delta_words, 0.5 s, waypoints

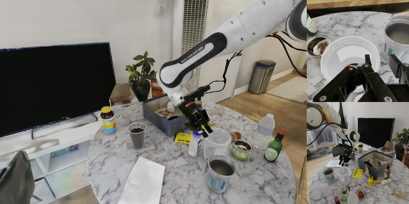R 223 413 507, 56 63 -54, -72 5 -69, 36. Camera 583, -1 46 89, 100 2 0

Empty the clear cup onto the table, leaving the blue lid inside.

R right 18 down 37 near 17 tipaway 0 open 1
